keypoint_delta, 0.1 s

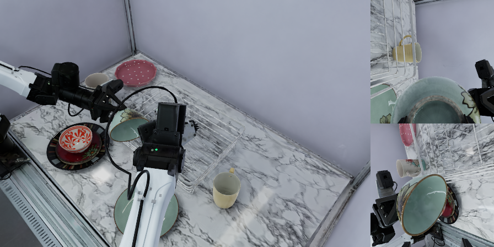R -87 571 486, -31 59 75, 25 81 -53, 42. L -191 623 624, 94 19 -28, 15 -97 -17, 50. Camera 865, 0 73 68, 100 0 0

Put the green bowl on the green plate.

R477496514488470505481472523 L470482498496497514516415492
